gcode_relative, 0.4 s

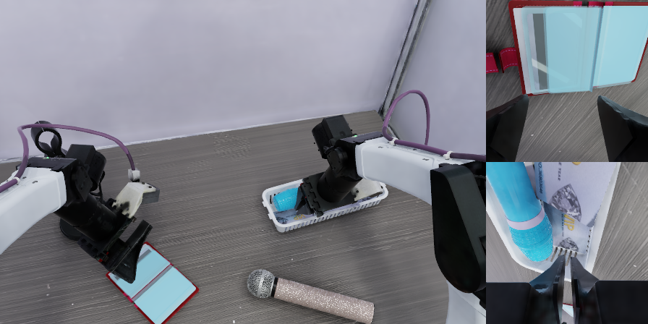R 425 -223 57, 32 5 -95, -94 -12 -32, 5. L 370 151 54, -2 -39 -92, -76 -59 26, 73. Camera -41 5 741, 67 -14 -73, -20 -98 1

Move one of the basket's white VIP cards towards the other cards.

T1 G91 G1 X-2.8 Y-0.3 Z33.8 A0.0 B0.2 C0.0 S5.4
T2 G91 G1 X0.0 Y0.0 Z0.0 A0.0 B0.0 C0.0 S73.3
